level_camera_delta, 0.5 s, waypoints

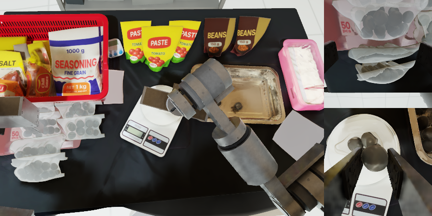R 82 677 262, 6 93 36, 97 3 -24, 27. L -334 649 167, 0 100 1, 100 0 8, 94. Camera 784, 7 94 34, 100 -8 0

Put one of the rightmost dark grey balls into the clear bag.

R507515524501501500506 L500500500500500500500
